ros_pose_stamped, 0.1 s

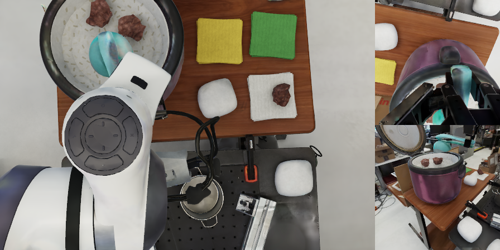R 395 136 282, 14 6 -99, -26 96 2, 25. Camera 328 50 1003, 7 -2 -100, 0 -100 2
pose: {position: {x: 0.3949, y: 0.1361, z: 0.2825}, orientation: {x: -0.131, y: 0.988, z: 0.022, w: 0.073}}
gripper: {position: 0.0250}

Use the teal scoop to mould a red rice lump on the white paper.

pose: {position: {x: 0.4052, y: 0.1680, z: 0.2737}, orientation: {x: -0.095, y: 0.994, z: 0.006, w: 0.052}}
gripper: {position: 0.0001}
